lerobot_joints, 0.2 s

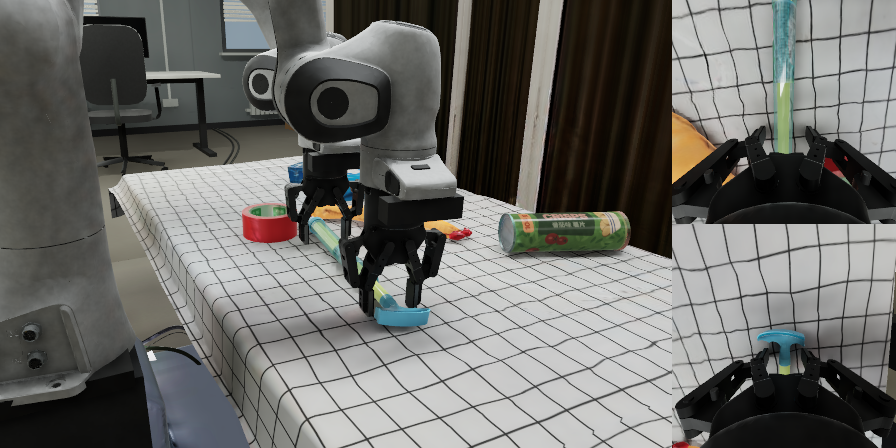R joints -5 11 -5 -158 6 169 37, 372 -330 29, -1 1 -100, -99 15 1, 52. L joints -19 25 -16 -133 17 156 4, 411 -61 27, 0 0 -100, -99 15 0, 62. Camera 25 -843 337, 44 84 -32, 89 -46 1
{"right_j1.pos": -5.3, "right_j2.pos": 10.7, "right_j3.pos": -5.3, "right_j4.pos": -158.2, "right_j5.pos": 5.9, "right_j6.pos": 168.6, "right_j7.pos": 37.3, "right_grip.pos": 61, "left_j1.pos": -18.8, "left_j2.pos": 25.3, "left_j3.pos": -16.2, "left_j4.pos": -132.8, "left_j5.pos": 17.1, "left_j6.pos": 156.1, "left_j7.pos": 4.3, "left_grip.pos": 73}

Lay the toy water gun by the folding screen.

{"right_j1.pos": -5.2, "right_j2.pos": 10.9, "right_j3.pos": -5.3, "right_j4.pos": -158.5, "right_j5.pos": 5.8, "right_j6.pos": 169.5, "right_j7.pos": 37.4, "right_grip.pos": 14, "left_j1.pos": -18.7, "left_j2.pos": 25.6, "left_j3.pos": -16.1, "left_j4.pos": -132.6, "left_j5.pos": 17.2, "left_j6.pos": 156.2, "left_j7.pos": 4.4, "left_grip.pos": 26}
